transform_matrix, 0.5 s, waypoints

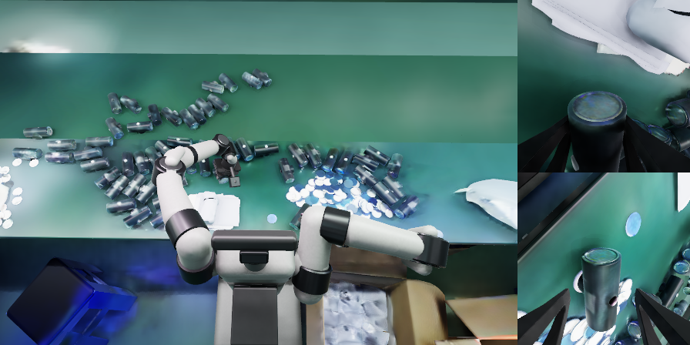R 205 -189 77, 38 52 -77, 44 62 64, 61. L 423 156 62, -14 33 -93, -32 88 36, 45. Camera -162 -14 1233, 46 1 -89, 1 -100 0
right matrix: -0.814 0.443 0.376 0.205 0.581 0.624 0.523 -0.189 -0.003 0.644 -0.765 0.077; gripper: 0.061
left matrix: -0.936 -0.322 -0.144 0.423 -0.352 0.875 0.332 0.156 0.020 0.361 -0.932 0.062; gripper: 0.045

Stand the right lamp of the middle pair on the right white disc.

right matrix: -0.901 0.357 0.247 0.255 0.424 0.846 0.324 -0.171 -0.093 0.397 -0.913 0.103; gripper: 0.062
left matrix: -0.955 -0.284 -0.084 0.392 -0.291 0.954 0.079 0.145 0.058 0.100 -0.993 0.081; gripper: 0.035
